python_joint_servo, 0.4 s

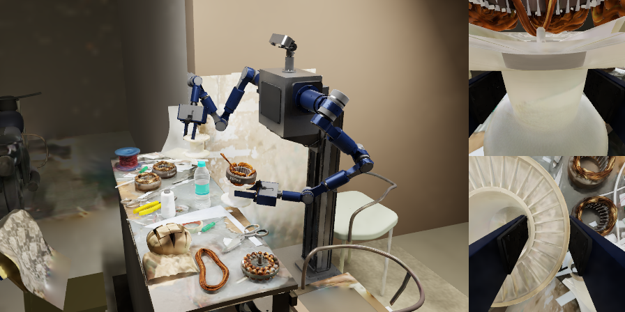R joints -67 75 112 -125 39 138 -39, 403 -332 225, 25 27 -93, 71 -70 -1, 39. L joints -38 -99 113 -102 36 -37 -6, 301 149 117, 87 -48 7, -48 -88 -1, 75. Camera 896 1742 897, -32 -88 -34, -94 34 0
right.servo_j([-1.170, 1.308, 1.955, -2.175, 0.675, 2.400, -0.680])
right.gripper.move(0.039)
left.servo_j([-0.671, -1.726, 1.975, -1.777, 0.622, -0.647, -0.105])
left.gripper.move(0.075)

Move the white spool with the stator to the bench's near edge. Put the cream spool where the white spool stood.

right.servo_j([-1.170, 1.280, 1.935, -2.170, 0.713, 2.384, -0.642])
right.gripper.move(0.000)
left.servo_j([-0.701, -1.797, 2.113, -1.687, 0.702, -0.599, -0.049])
left.gripper.move(0.033)
